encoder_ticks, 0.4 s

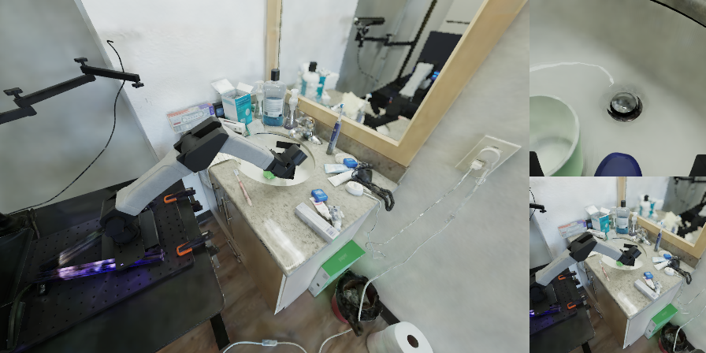R joints -6 151 111 -8 -43 -36, 603 33 -69, 56 62 -54, 73 -68 -2, 32. Camera 196 -449 518, 38 61 -70, 85 -52 1
1979,3770,3313,1962,1562,1643,32

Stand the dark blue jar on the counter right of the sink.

1942,3504,3041,2122,1652,1781,0
